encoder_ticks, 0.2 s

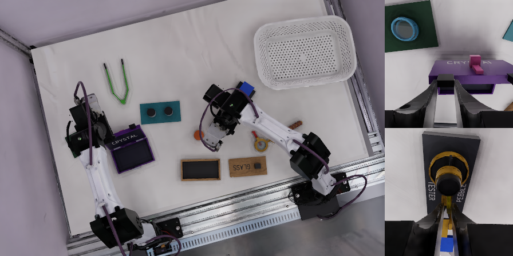R joints 37 124 104 -70 -10 -98, 338 -56 66, -11 12 -99, 70 71 1, 5. L joints 8 106 91 -59 -1 3, 370 362 122, 26 3 -97, 10 -100 0, 20. Camera 219 108 1322, 8 -2 -100, -26 -97 0
2473,3457,3228,1248,1938,932,5,2135,3255,3080,1371,2037,2079,20

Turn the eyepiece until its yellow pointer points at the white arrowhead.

2472,3463,3245,1228,1931,932,24,2135,3255,3080,1371,2037,2078,16
